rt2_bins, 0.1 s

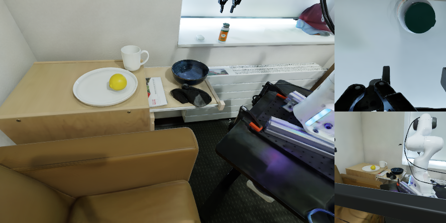R 635 -392 227, 2 0 -100, 55 84 1, 62. Camera 103 629 498, 47 -50 -72, -69 -72 5

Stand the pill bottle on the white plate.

0 128 128 128 128 128 128 76
